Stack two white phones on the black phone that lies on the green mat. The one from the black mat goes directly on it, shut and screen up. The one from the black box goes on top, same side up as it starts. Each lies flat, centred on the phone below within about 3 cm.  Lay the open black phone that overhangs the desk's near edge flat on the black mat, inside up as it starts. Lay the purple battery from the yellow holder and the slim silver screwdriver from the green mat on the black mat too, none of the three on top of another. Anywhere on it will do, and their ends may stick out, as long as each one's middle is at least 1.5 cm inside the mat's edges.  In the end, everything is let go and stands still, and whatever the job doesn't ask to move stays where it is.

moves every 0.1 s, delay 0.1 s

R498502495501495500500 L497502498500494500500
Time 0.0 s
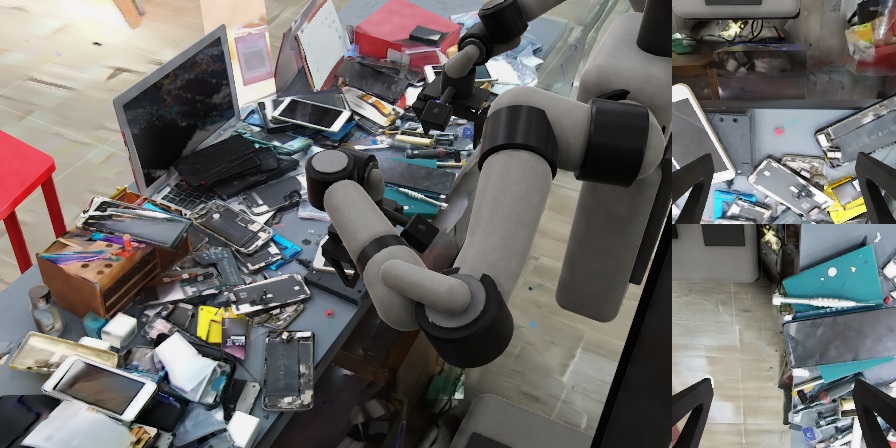C540 R552711559499600499412500548089e625624583 L510713479503600499452500412090e533655399

R497506491502490500500 L494506495499488500500
R497508486502486500500 L493507493500485501500
R498508486502486500500e489495497 L495508493500485501500e500472492
R498506491502489499500e489492497 L495508493499488501500e497470495
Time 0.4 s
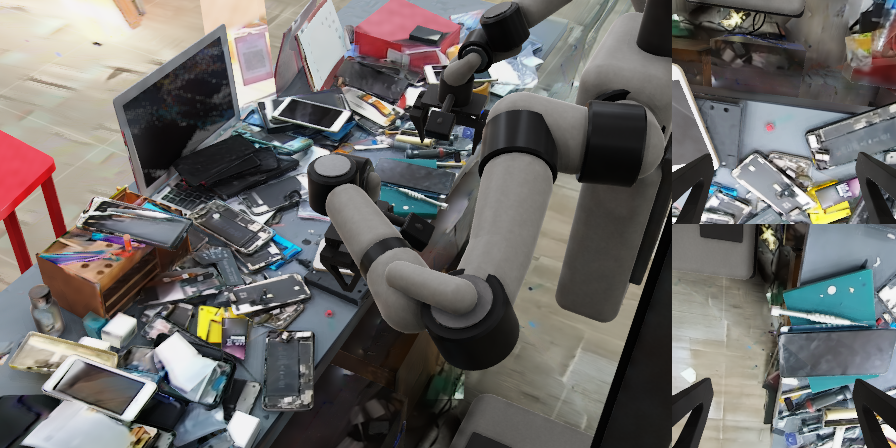C540 R550712555498600501406498534089e623624583 L508715479503600500467501406090e534652397

R494504492503488501500 L493506491498488501500
R493505490503487501500 L490504494499486502500
R498508489502488500500 L494505494499488501500
R498508490502489499500 L496506494499488500500
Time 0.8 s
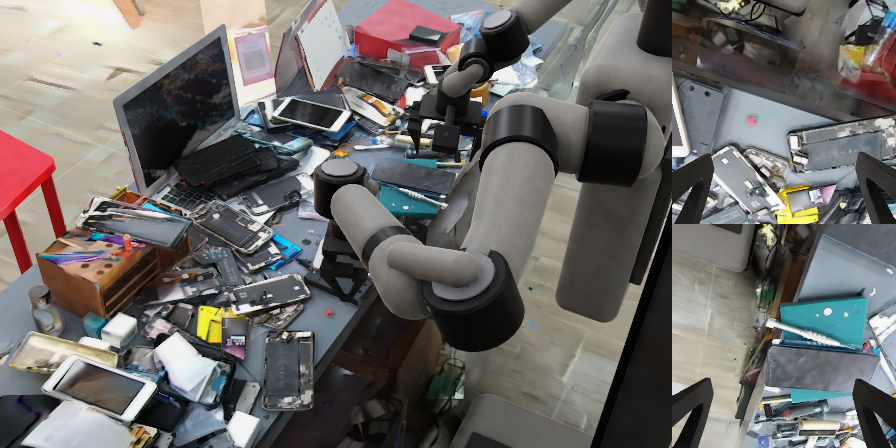C540 R548714551496600504402495518089e618623582 L505717476502600499485500401090e534644396

R497507490503488500500e487494497 L495506494500486501500
R498507490502488499500e487493496 L495505495500488501500e499484500
R495505490502488501500 L495506494500488500500
R494505491503487501500 L493506494500486501500
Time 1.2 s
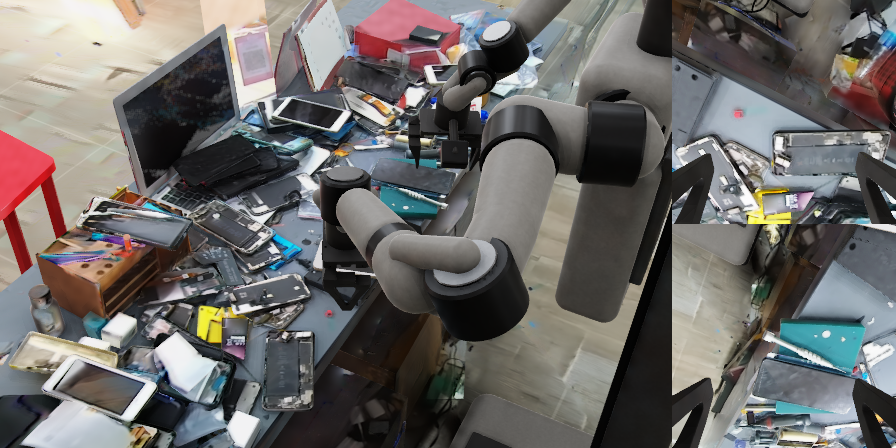C540 R547716546496600507400495501089e614622581 L504720475503600500502500400090e534640395

R498508490502488500500 L489504494499487502500
R498508490502488500500 L494505494499488500500
R497508491503488500500 L495506495500486500500
R499508490503489499500 L496507495500487500500
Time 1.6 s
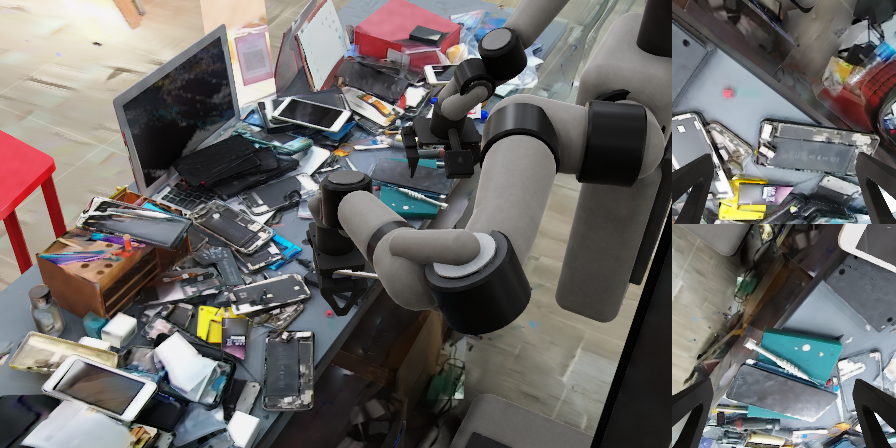C540 R544717542492599509401493484089e610622580 L499721473500600500521500402090e534638395

R498507490503488499500e485496495 L498508494500488499500
R498508490503487499500e485496495 L498508495500486499500
R496506491502488501500 L497507495500487500500
R495506490502488501500 L498507495500488500500e500497502
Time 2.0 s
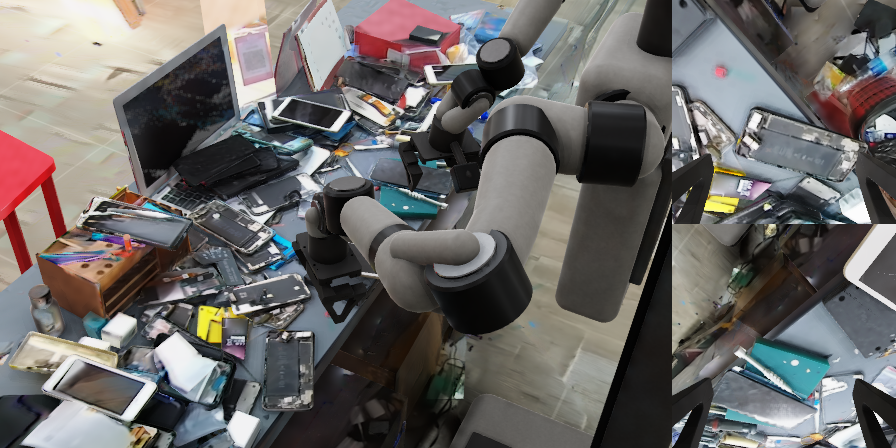C540 R543719537491599511405495468089e605621579 L497723471499600499539500408090e534638395

R497508490503487500500 L498507496500487500500e499497502
R497507490503488500500 L490503496500487502500
R498507490504488499500 L481499497501487504500
R497508491505488498500 L488505495501486502500
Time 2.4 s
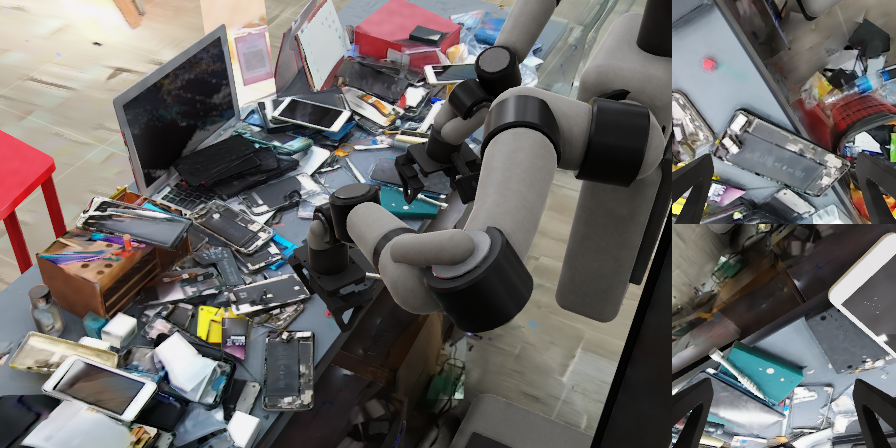C540 R540721533487598512412495452089e600621577 L497726469500600499554499416090e534638396

R498508491504489498500 L492506494501487501500
R498507490504488498500 L494507495501486500500
R499508491505487497500 L495509493500485500500
R498508492504489498500 L496509494500487500500
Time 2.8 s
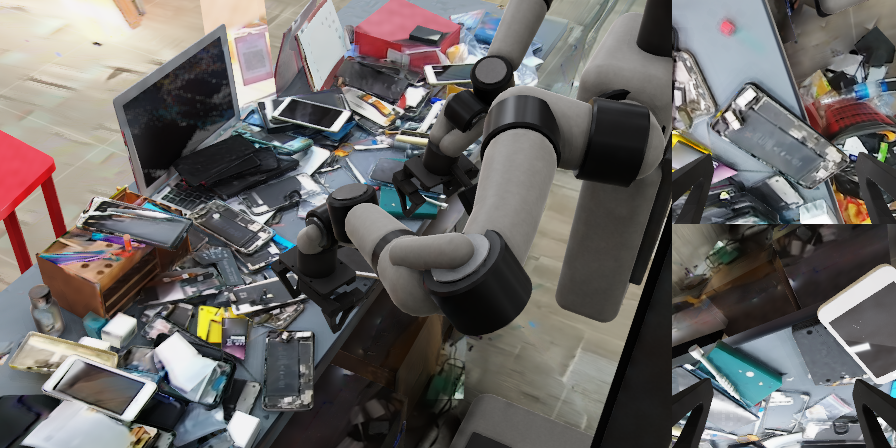C540 R539723528487598516421499438089e594622575 L493727468497600500568502427090e534639396

R498508491504489498500 L496509494500487499500e498501504
R499508491505488498500 L494509494501485499500e497501505
R498507491505488498500 L489503495501487502500
R498507491504488498500 L484498498501487504500
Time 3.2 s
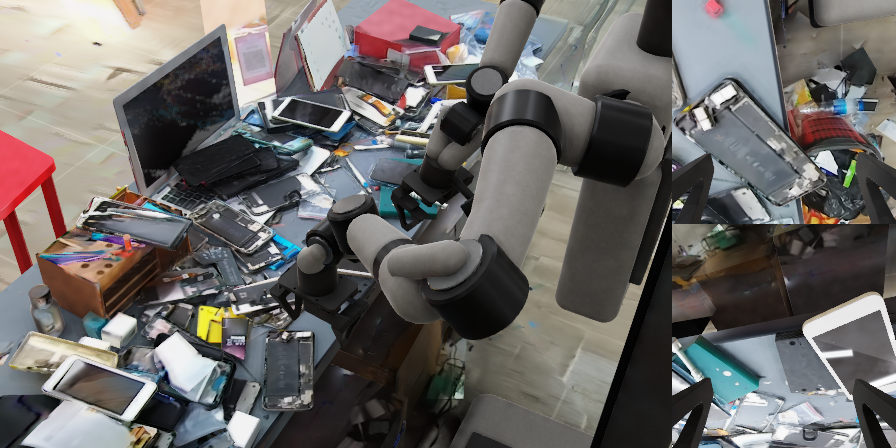C540 R537725523485597518432504427089e588623573 L493732465501600500581499441090e534641397

R498508492505487498500 L490504495500485501500
R499508492505489498500 L492506495501487501500
R498508491505489498500 L491505495501487501500
R497508491505487498500 L491506493500485501500
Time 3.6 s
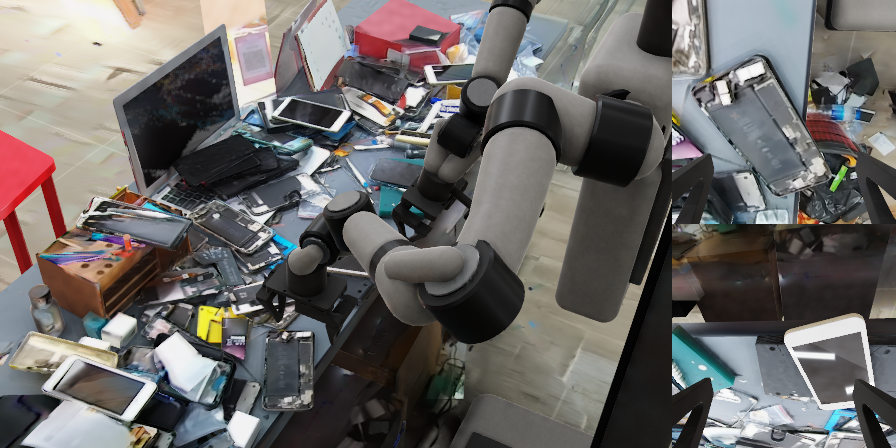C540 R535727519484596521445509417089e583624569 L489732464498600501590502456090e533644398

R498507493504488498500 L492507494500486501500e497503505
R498507493504489498500 L494507496501488501500e496501505
R498507494504490499500 L493504495501488501500
R498507493504490499500 L489501496500488502500
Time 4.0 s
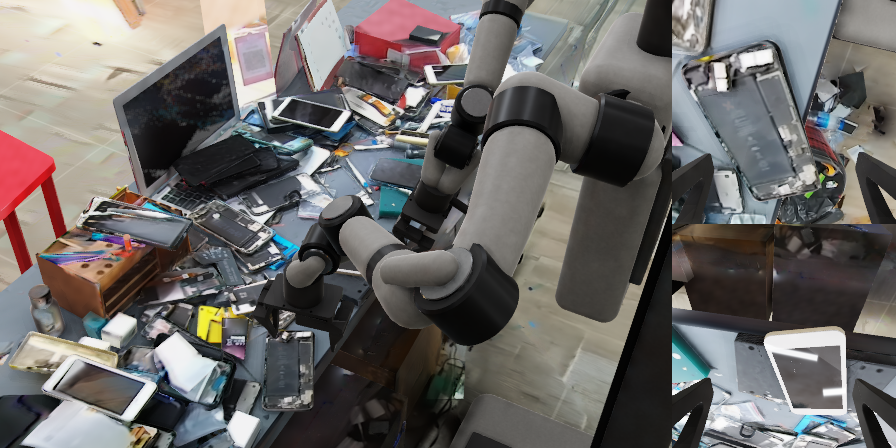C540 R533728515482596522459513410089e578624566 L488736462498600501596502473090e532646399

R500506496504492498500 L492503495500491501500
R499506499504493499500 L495504497500491501500
R499507499504492499500 L493504496500490501500
R499508498504492498500 L496506496500490500500
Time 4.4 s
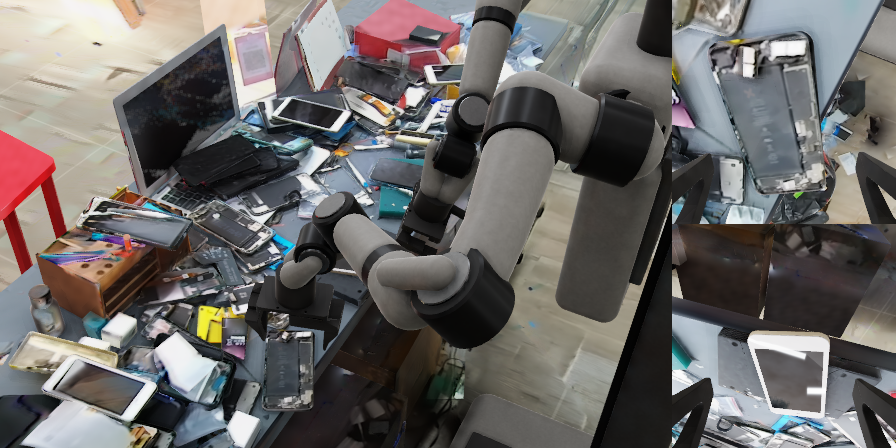C540 R532730512480595524470517406089e575625563 L485736462496600501599504485090e532648400

R499507498503492499500 L496506495500491501500
R499505499503494499500 L497505496500493501500
R501506502502497499500 L498505496500496500500e498499503
R500507503 L498505496e498498503
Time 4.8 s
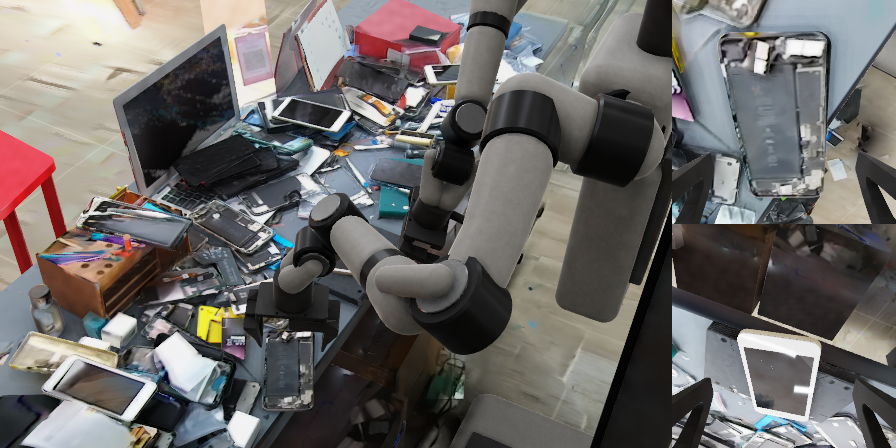C540 R531731510479594525479520404089e572625561 L484737461496600501600504495090e532651401

R501508504 L497505496
R501508503 L496504499
R501508502 L497505498
R500508502 L497505497499499501500
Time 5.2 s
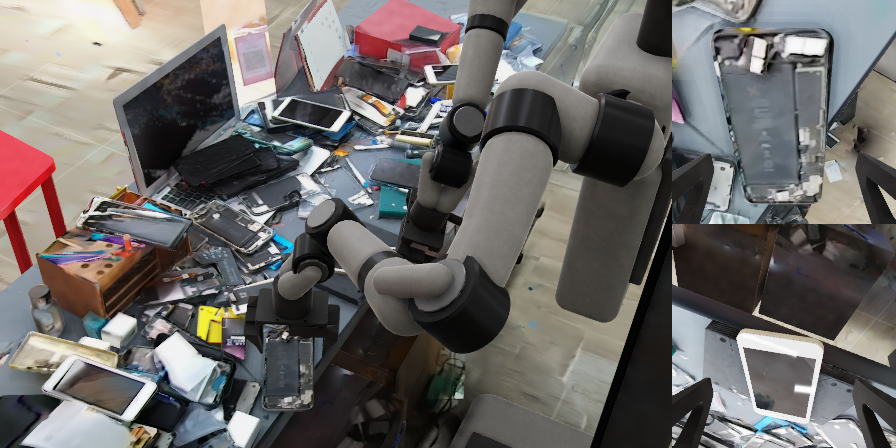C540 R530733511479594526479521405089e572626560 L484739461497600501600503497090e531652402

R501508502 L497506496
R502509501 L497507496
R502509501 L497507496
R501508501500499499500 L498507496499499501500
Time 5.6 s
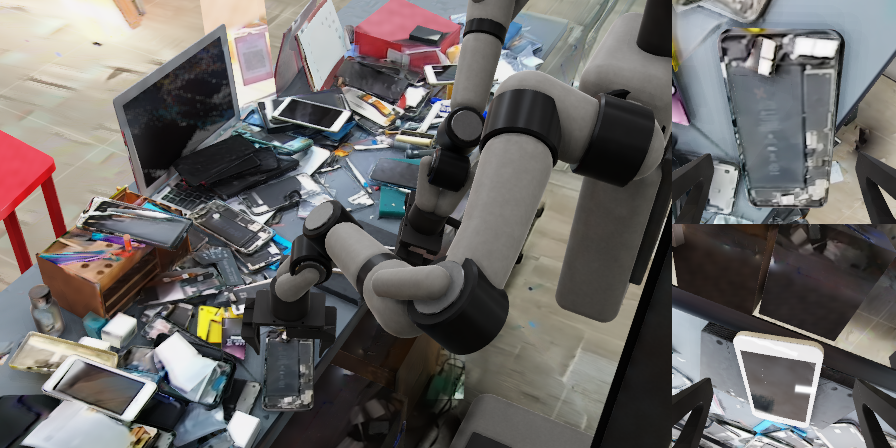C540 R530734511479594526479522405089e571628560 L483741461496600501600504497090e531653402

R500508502 L498506496
R501507501 L499505496
R502505501 L499504496
R503504501 L499503496
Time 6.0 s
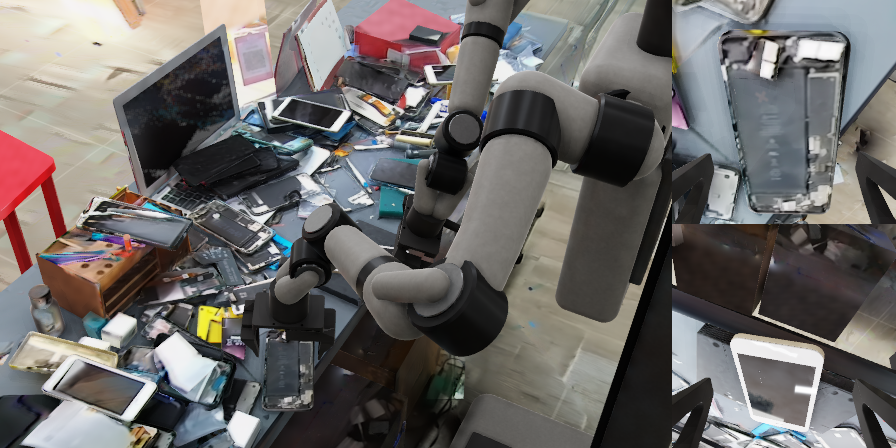C540 R529736511479594526479522405089e570629559 L482742461496600501600504498090e531654402

R503504501 L499503496
R502504501 L499502496
R502504501 L499502496
R502503501 L500502497
L500502497
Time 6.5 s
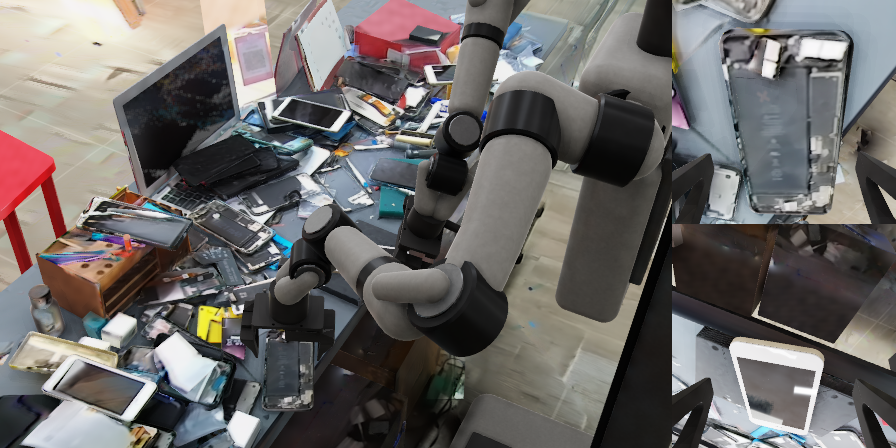C540 R529736511479594526479522405089e570629559 L482742461495600501600505498090e531654402

L500501498
hold
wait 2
R500505503 L500503500
R499511506 L501507500500499500500
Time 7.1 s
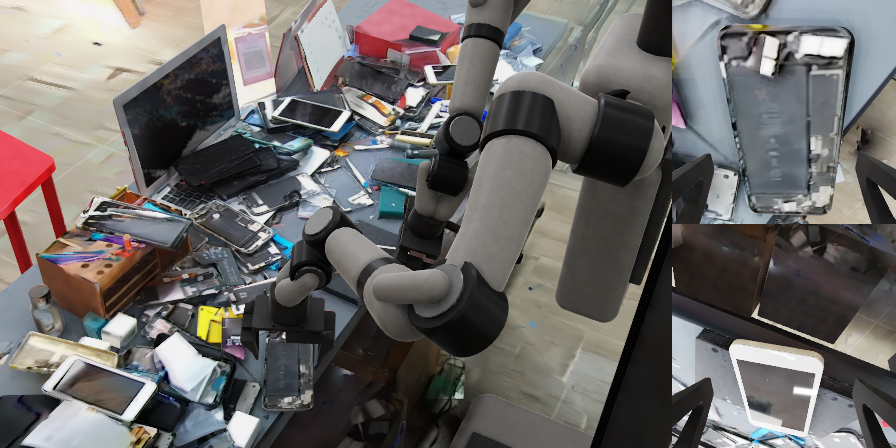C540 R530737511479594526480522405089e570629559 L482743460495600501600505498090e532654402

R499513507 L503510500
R499513505 L503511502
R499513504 L502510501
R499511503 L500507501
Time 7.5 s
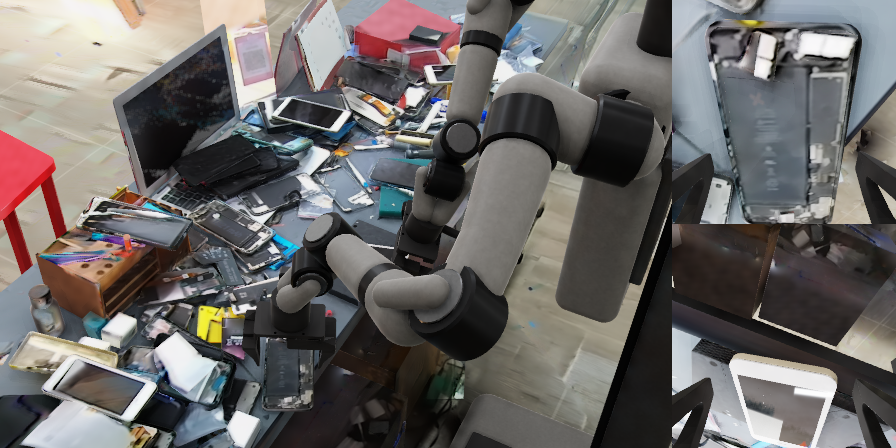C540 R529742514479594526479522405089e570632559 L483746460495600500600505499090e532656403

R499511502 L501506502
R497512502 L501506502
R499509502 L501505502
R500505500 L501504502
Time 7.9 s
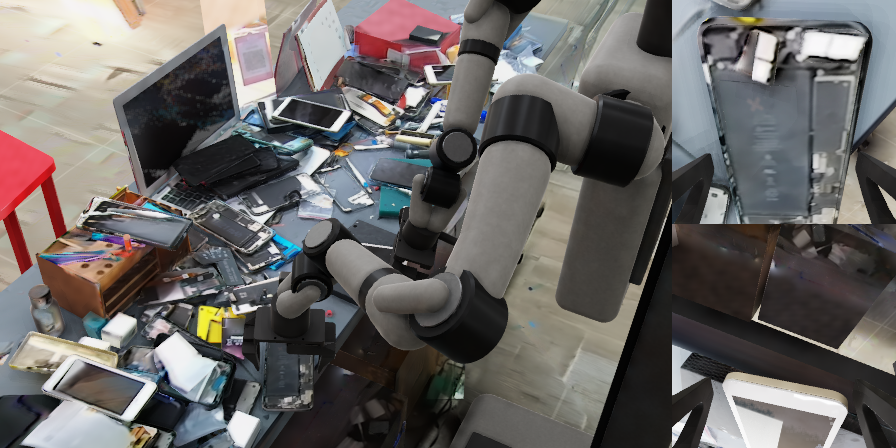C540 R528746516479594526479522405089e570635559 L482748460495600500600505499090e532658403

R499503499 L500503502
R499503500 L501503501
R499503501 L501504502
R499502500500500500469 L501502502501500500470
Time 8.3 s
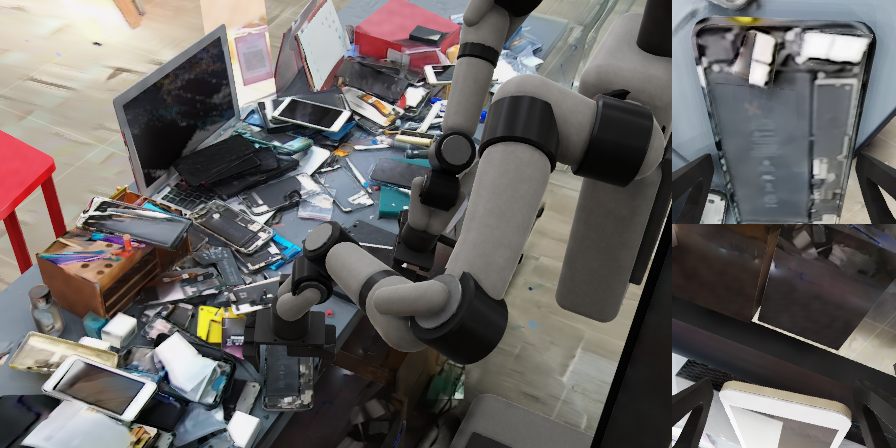C540 R528748516479594526479522405089e570636559 L482749460495600500600505499090e532659404

R500500499500500500469 L501501502501500500470
R500500499500500500482 L500501502501500499472
R500500499500500500483 L500500501501499499480
R500500500 L500500500500500500500
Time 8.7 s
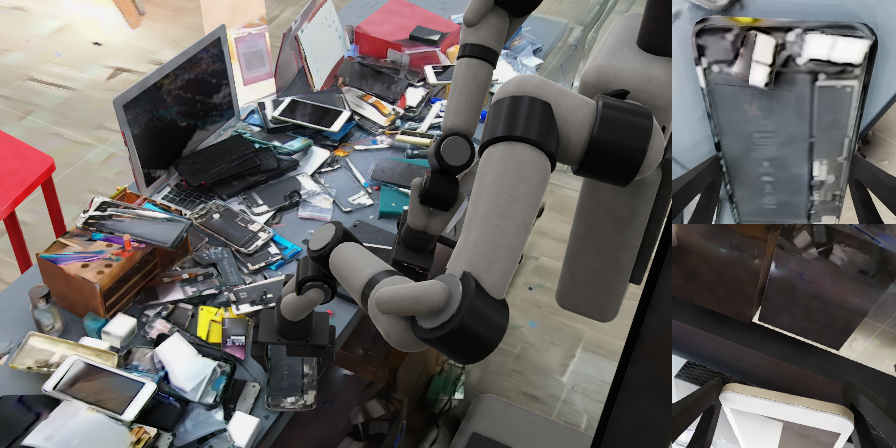C540 R528748516479594526479522405076e570636559 L484749460495600500600505498077e532658403

L500500500
R500500500500500500514 L500498501
L500499501501500500514
R500500500500500500496
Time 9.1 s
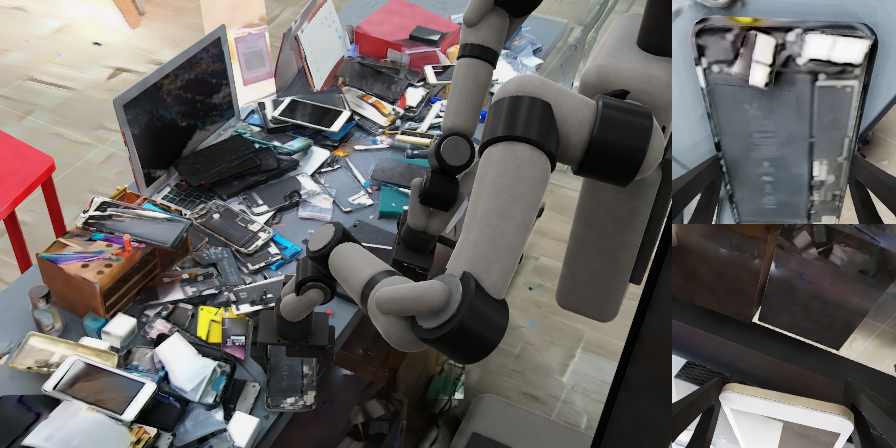C540 R528748516479594526479522405082e570636559 L484749459495600500600505498077e532658403

R500500500500500500471 L500499502500500500482
R500500501500500500476 L500499502500500500473
R500500500500500500483 L500498501501500500483
R500500500500500500483 L501500500500500499484
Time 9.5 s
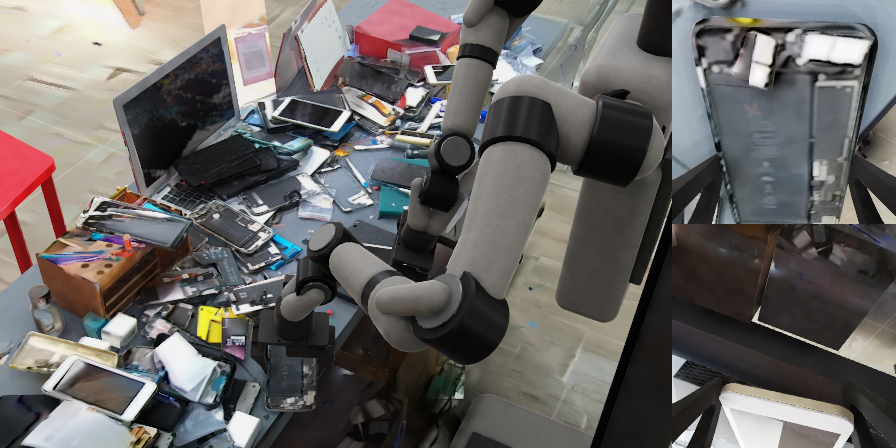C540 R528748516479594526479522405076e570636559 L484749459495600500600505498077e532658403

R500500501500500500483 L501500502500500499484
L500499502500500500484
R500494500 L500491502
R500487500 L498482504
R499479502 L499468507
R498474507 L499458507
R495474509 L500460505
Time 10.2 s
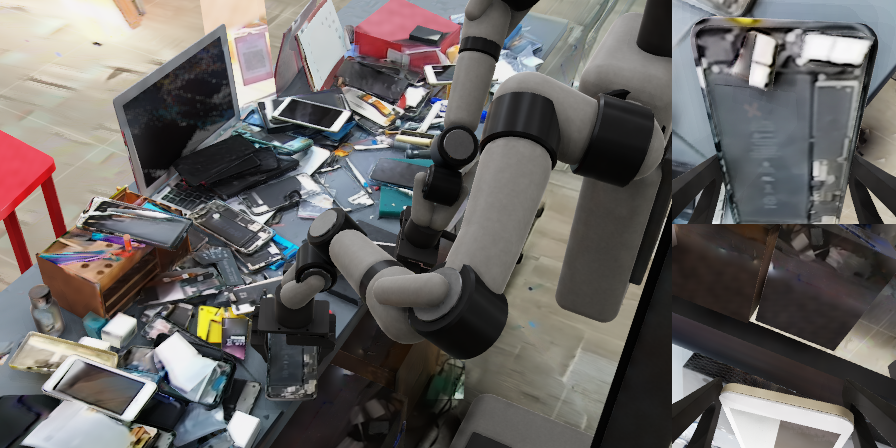C540 R529745515479595525481521404076e570634559 L484744461495600499600505499077e532656403

R496477509 L499466504
R497486507 L498480502
R497493505 L498490502
R498497503 L500497501
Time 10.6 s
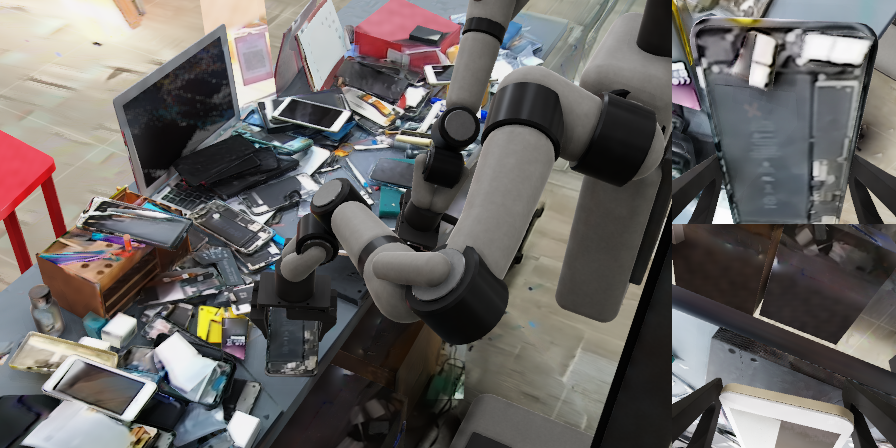C540 R529738517479594525481521404076e572627561 L485733462495600499600505498077e531648402

R498497503 L500497500
R498497503 L500497501
R498497503 L499497501
R498497502 L499497502
R498498501 L499497501
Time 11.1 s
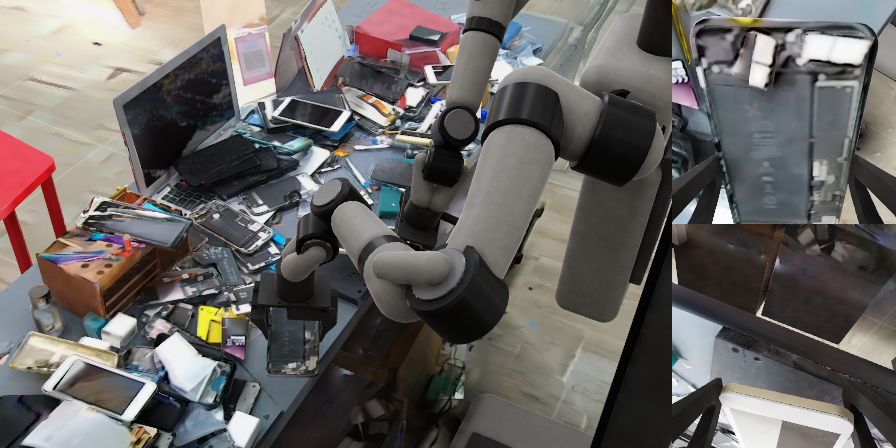C540 R529737517479594526480522404076e572627561 L485732462496600499600504498077e531648401

L499498501
hold
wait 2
R507499514
R514499527500499500490
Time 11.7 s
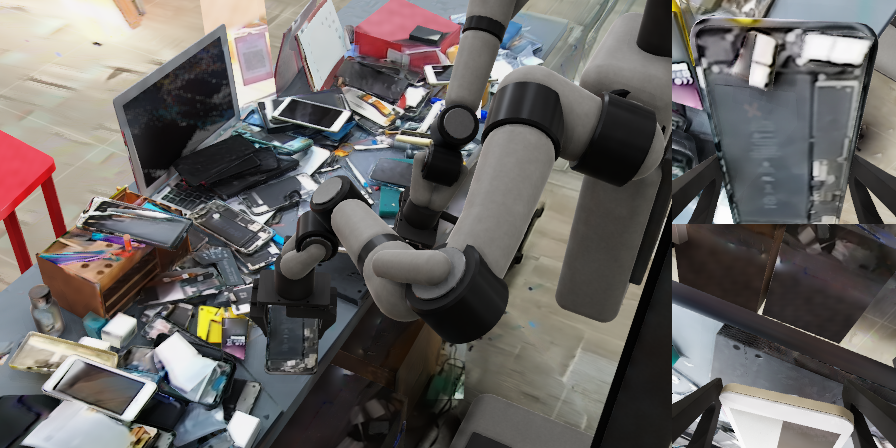C540 R529737518479594526480522405076e573627562 L485732462495600500600505498077e531648401

R514500527
R514501527500498500490
R515500526499496501490
R519500532500497500490
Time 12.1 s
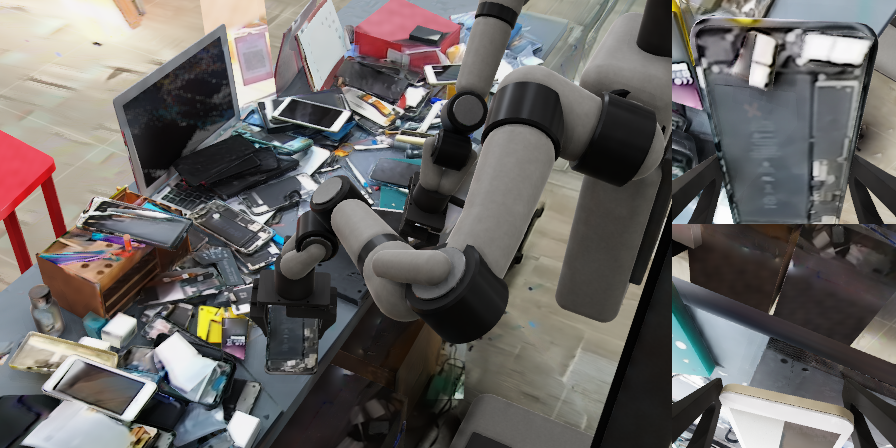C540 R534736528479594526481522404076e579622565 L485732462495600500600505498077e531648401

R514501525
R511499521499498501490e519496512
R513499523498496501490e524496513
R521501534
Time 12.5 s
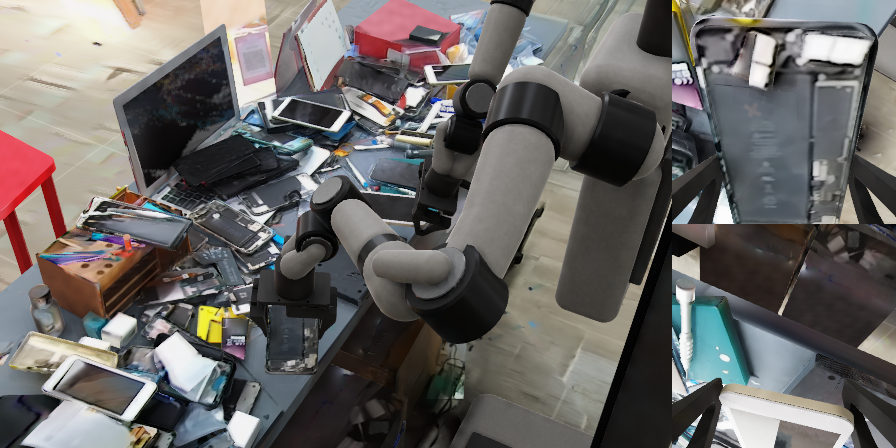C540 R539736538478594526483522404076e586619569 L485732462495600500600505498077e531648401

R514502522
R513500522500498500490
R513499524500496501490e524497509
R521500535e532496512
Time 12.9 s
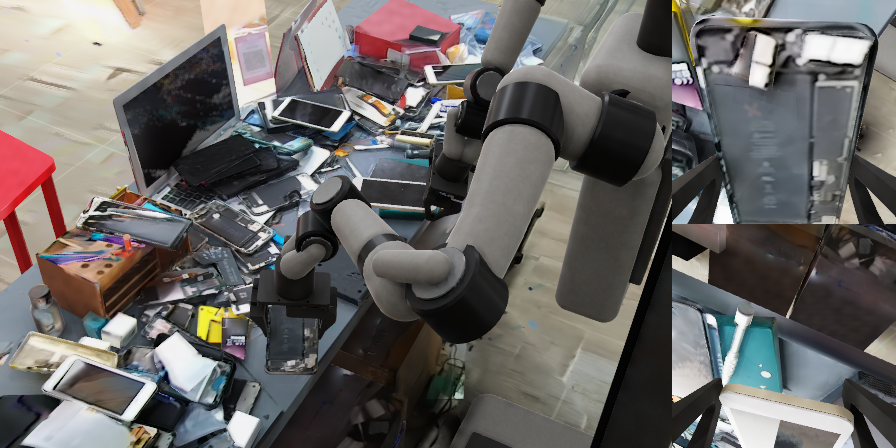C540 R544735548477594525485522404076e593616572 L485732462495600500600505498077e531648401

R516502523
R514502518498498500490
R515501523498496500490
R522500535e530497507
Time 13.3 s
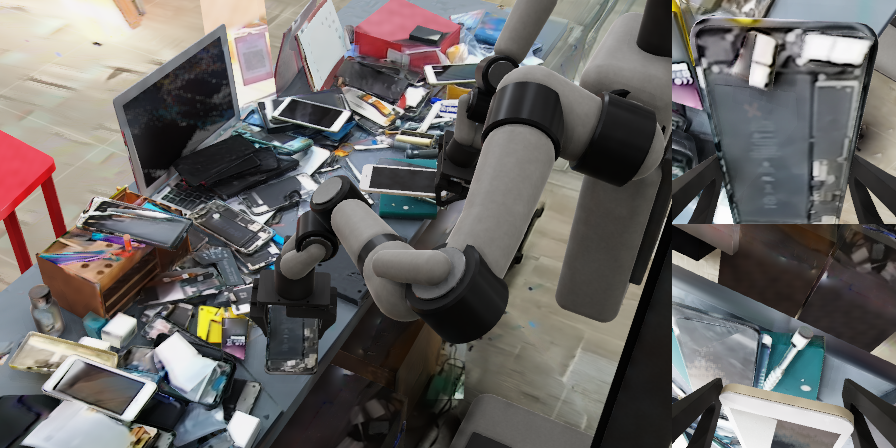C540 R550735557476594524487521403076e602615575 L485732462495600500600505498077e531648401

R514500526e525502507
R513502522500499500490
R516505522499496500490
R519505526499497499490
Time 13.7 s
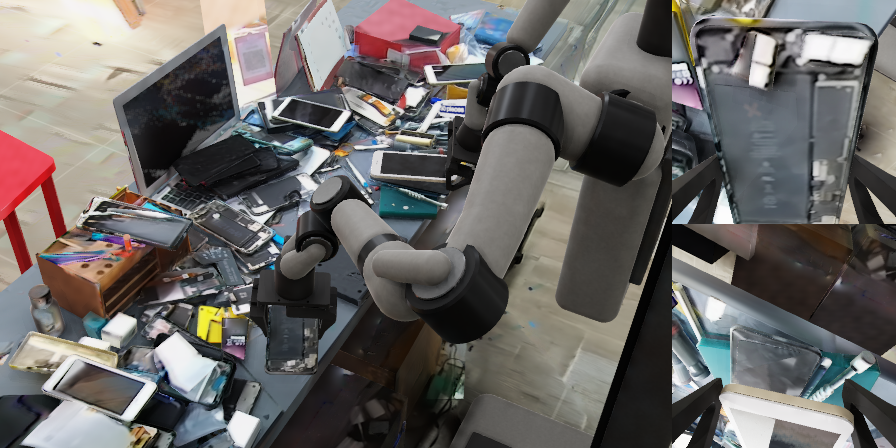C540 R555735568475594524489522403076e610614577 L485732462495600500600505498077e531648401

R514513525e513510506
R504521515e504520508
R503524504
R507522499
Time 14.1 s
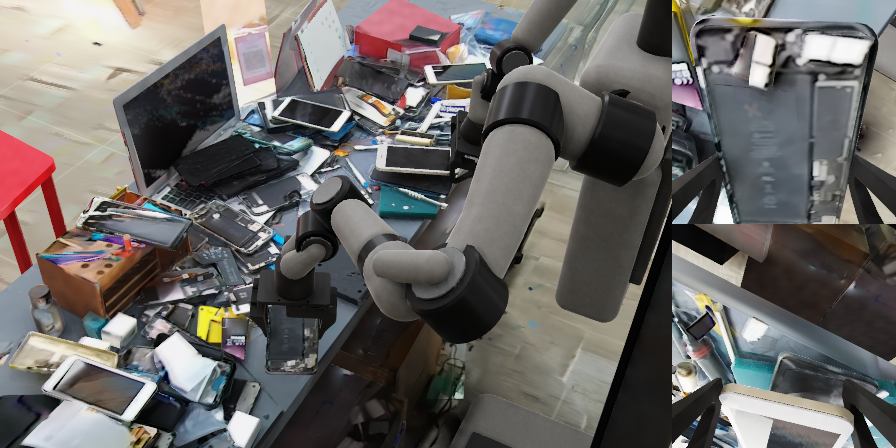C540 R558739578475593526489524403076e614617578 L485732462495600500600505498077e531648401

R500513495
R496507495
R497504496499498501515
R498503496499498501515e502504502
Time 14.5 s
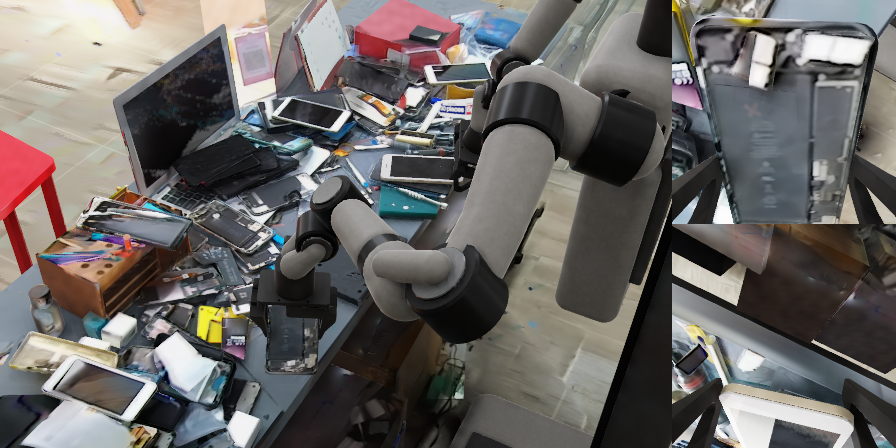C540 R559744578476594525489523403076e613621579 L485732462495600500600505498077e531648401

R499502496499498501513
R502503498
R505504498
R504503497
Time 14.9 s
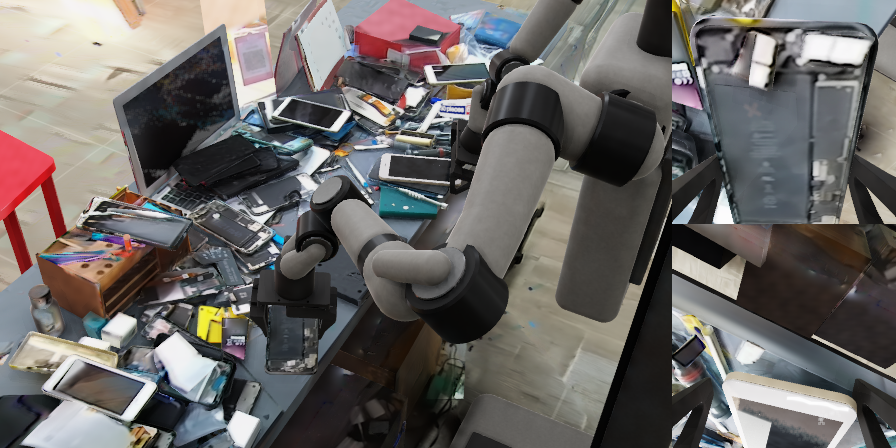C540 R558744578474593525489523403089e613621579 L485732462495600500600505498077e531648401

R503502497
R505491495
R508480493
R505474490498504499500
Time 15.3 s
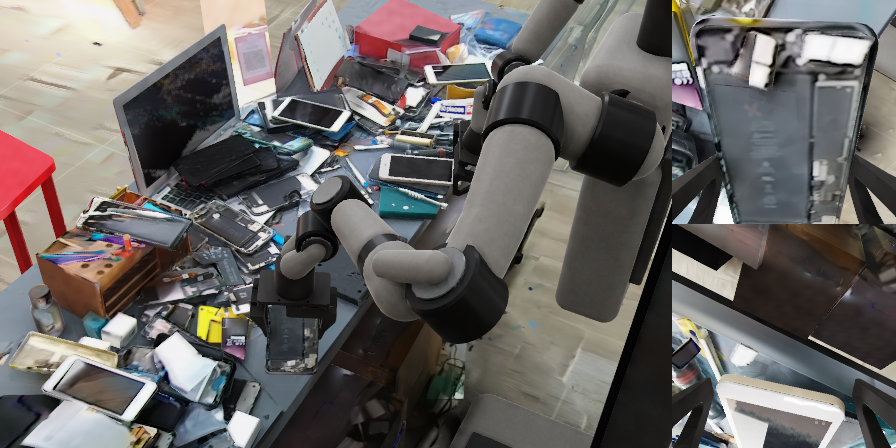C540 R559743577474594524491522403089e614621579 L485732462495600500600505498077e531648401

R499475491497509499500
R491479483494514499460
R483481479492517499460
R477486478491517498460
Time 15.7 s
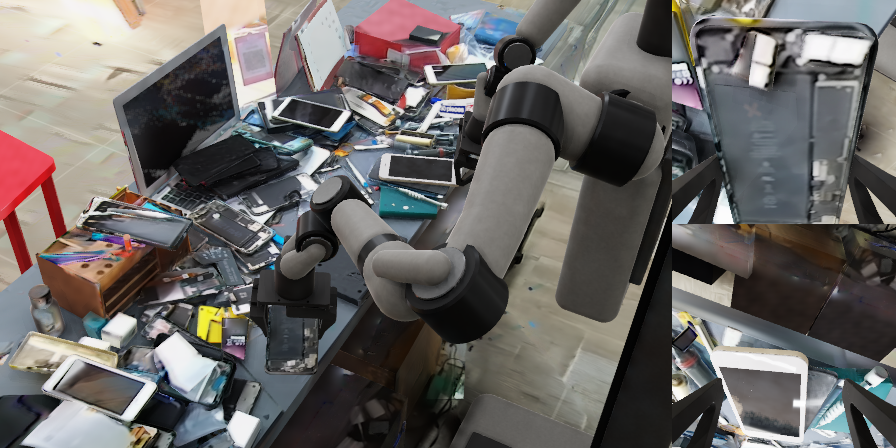C540 R558734569479596519478515404065e617615578 L485732462495600500600505498077e531648401

R479493480491516497466
R485498486495509499483
R489501490496508498495
R488501489495510498500
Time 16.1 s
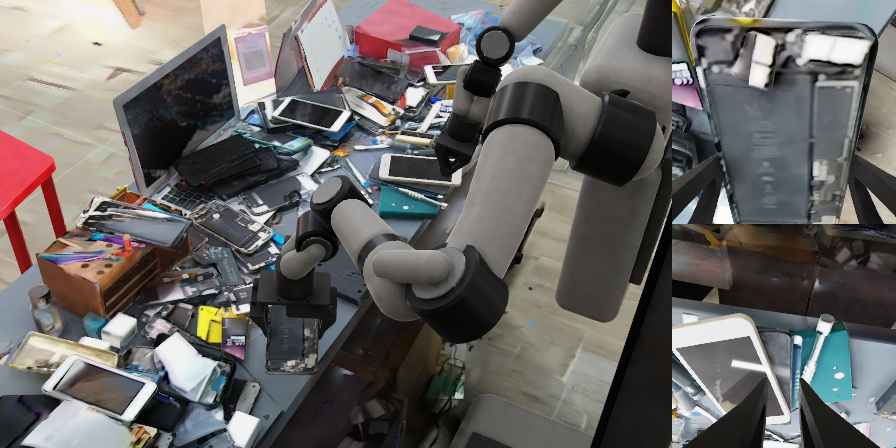C540 R552731562484598512462505408020e614617579 L485732462495600500600505498077e531648401

R483499489495510499500
R487500491497507499500
R493505496499505499500
R495507497
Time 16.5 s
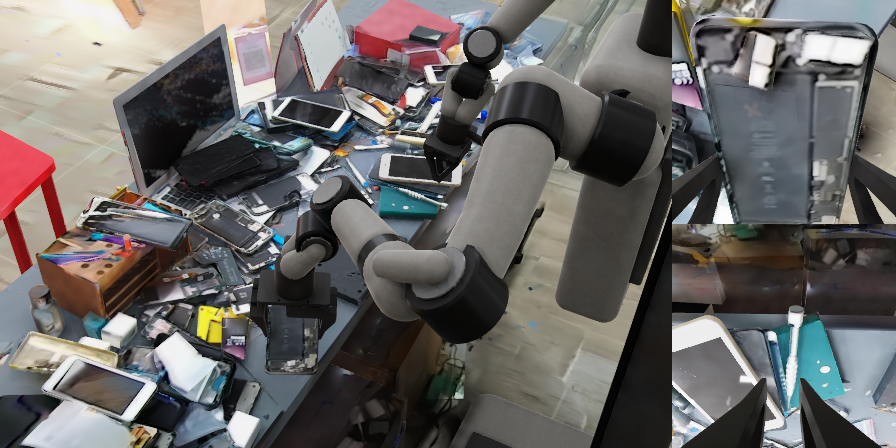C540 R547731558487599507452500412021e611619579 L485732462495600500600505498077e531648401

R496508498
R496506499500502500500
R496504499
R496504499
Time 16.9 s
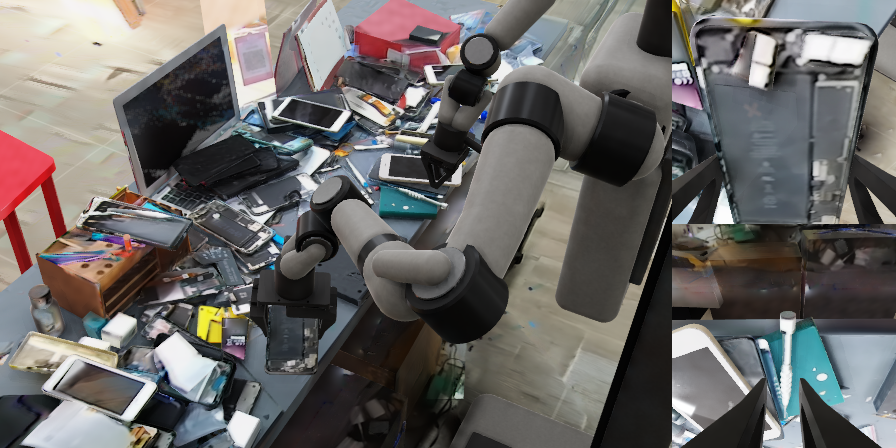C540 R547734557487599507450500413021e609621580 L485732462495600500600505498077e531648401

R496504500
R495504500500502500500
R496502500
R497501500
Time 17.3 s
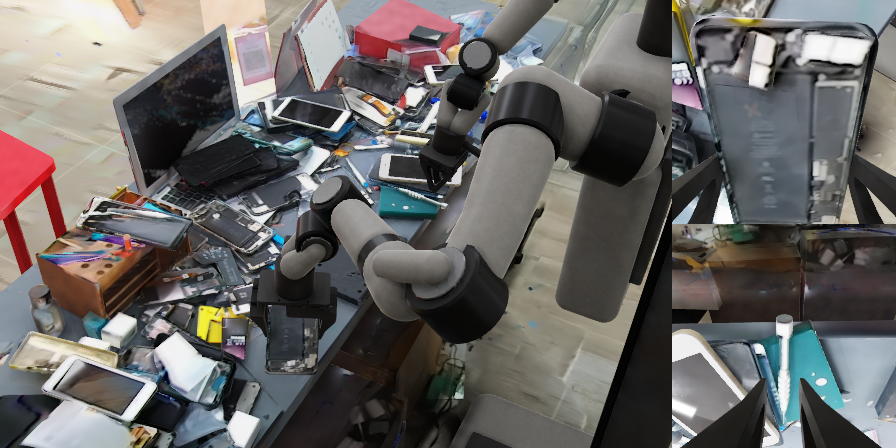C540 R546736557487599507449499414021e609622580 L485732462495600500600505498077e531648401

R498500500
R497500500
R497499500
R497499500
R498499501
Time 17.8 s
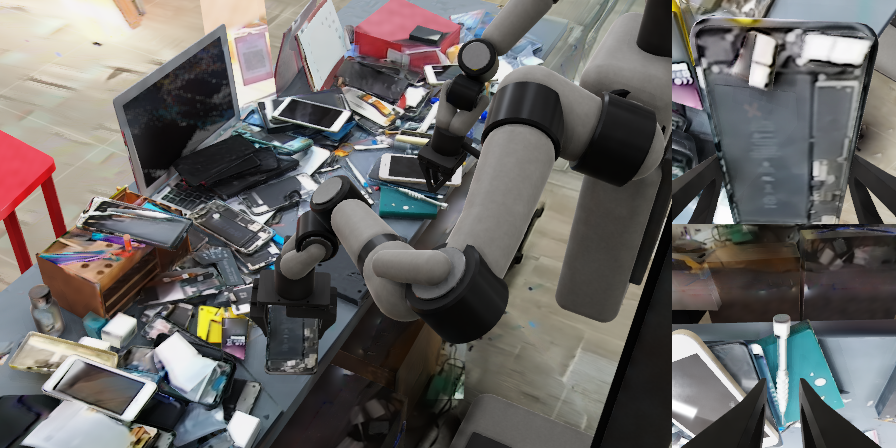C540 R546736557488599506449499414021e608623580 L485732462495600500600505498077e531648401

hold
hold
L500500501501501500490e500500500
L499500505502502500490e500501500
L497500512503505500490e499502501
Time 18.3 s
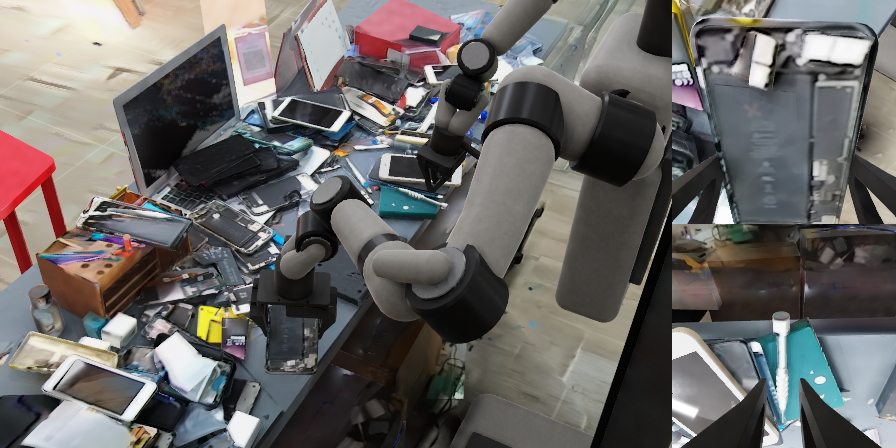C540 R545736557488599507449499414021e608623580 L484732463495600500600505497077e531648402

L496501519505508501490e499504503
L493500524506511502490e498505503
L495499529507513502490e498506504
L496499532507515502490e497507505
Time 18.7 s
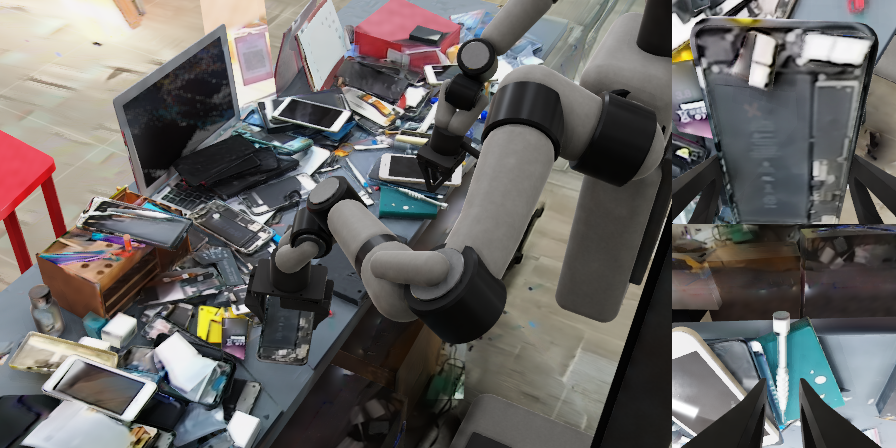C540 R545736557488599507449499414021e608623580 L482731469494600507599507486077e530649402

L498498535508518502490e497508506
L501498537508520501490e497508507
L502497538507522502490e496509508
L505496539506524503490e496509509
